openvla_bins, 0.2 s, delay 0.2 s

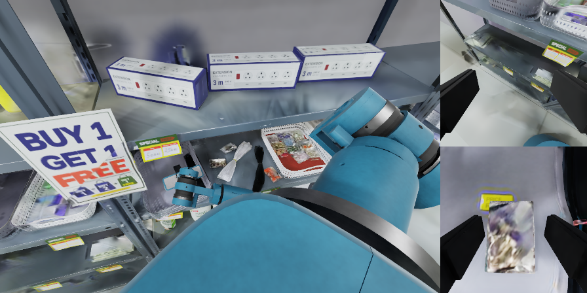R -171 143 889, -27 22 94, 89 -32 33, 60. L -562 428 498, -58 6 81, 67 -54 52, 72. Base. Head -49 46. Camera 772, 0 -69 -72

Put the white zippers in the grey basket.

143 105 115 134 139 145 196 128 128 128 128 128 128 255 128 128 128 128 128
